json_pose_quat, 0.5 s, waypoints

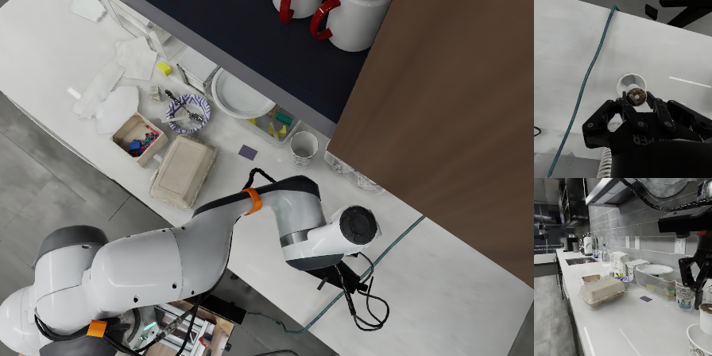R 420 -454 180, 0 0 -100, 3 100 0, 48. Camera 270 -346 1125, 26 11 -96, 39 -92 0
{"arm": {"position": [0.420, -0.454, 0.180], "rotation": [0.000, 0.017, 1.000, 0.000], "gripper": 0.048}}

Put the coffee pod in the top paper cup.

{"arm": {"position": [0.423, -0.456, 0.120], "rotation": [-0.002, 0.015, 1.000, 0.001], "gripper": 0.038}}
